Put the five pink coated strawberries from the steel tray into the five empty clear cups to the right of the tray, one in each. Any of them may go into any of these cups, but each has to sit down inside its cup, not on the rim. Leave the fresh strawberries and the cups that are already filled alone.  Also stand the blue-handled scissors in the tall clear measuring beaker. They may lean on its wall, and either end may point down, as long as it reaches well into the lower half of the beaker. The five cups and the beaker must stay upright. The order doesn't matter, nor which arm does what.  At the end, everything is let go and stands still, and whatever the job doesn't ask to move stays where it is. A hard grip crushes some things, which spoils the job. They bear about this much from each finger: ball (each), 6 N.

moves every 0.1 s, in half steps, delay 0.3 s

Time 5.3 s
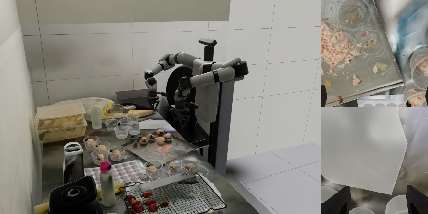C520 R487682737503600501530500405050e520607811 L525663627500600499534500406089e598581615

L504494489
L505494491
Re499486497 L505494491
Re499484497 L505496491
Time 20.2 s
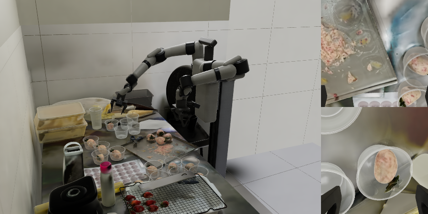C520 R423681717469595493405469498067e500588761 L526661623500600499534499406089e599579616

R498500506
hold
hold
hold
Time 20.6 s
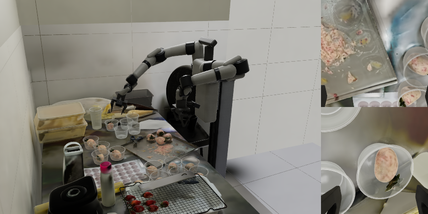C520 R423682718469595494405469498067e500589761 L526661623500600499534499406089e599579616

R524514479501496496500e499504496
R587546427506484483500e496518482
R674580366509468469500e492534463
R746588320510454461500e490546445
R669548375505466474500e495530460
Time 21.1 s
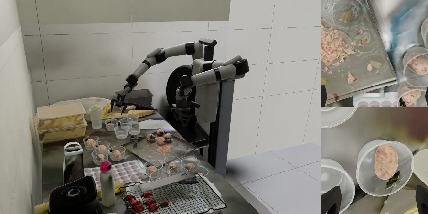C520 R427684718471596497404471497067e500590759 L526661623500600499534499406089e599579616

R656528407505470479500e497528465
R650516436510472484500e500526470
R655512427503472480500e499526472
R591502447498482487500e501514479
